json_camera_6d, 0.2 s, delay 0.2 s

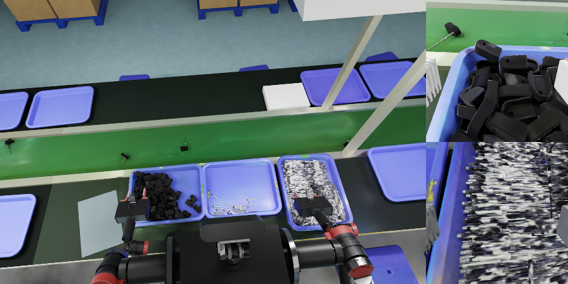R 442 252 1262, -4 -32 95, 100 -5 3, 70. L -376 249 1273, -8 -60 80, 99 -11 1, 70. Camera 1347, -3 -52 -85
{"right": {"position": [0.442, 0.252, 1.262], "rotation": [-0.043, -0.946, -0.321, 0.998, -0.054, 0.025], "gripper": 0.070}, "left": {"position": [-0.376, 0.249, 1.273], "rotation": [-0.085, -0.795, -0.601, 0.993, -0.114, 0.011], "gripper": 0.070}}

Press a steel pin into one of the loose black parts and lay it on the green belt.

{"right": {"position": [0.442, 0.252, 1.262], "rotation": [-0.043, -0.946, -0.321, 0.998, -0.054, 0.025], "gripper": 0.070}, "left": {"position": [-0.338, 0.231, 1.283], "rotation": [-0.073, -0.802, -0.593, 0.997, -0.035, -0.075], "gripper": 0.070}}
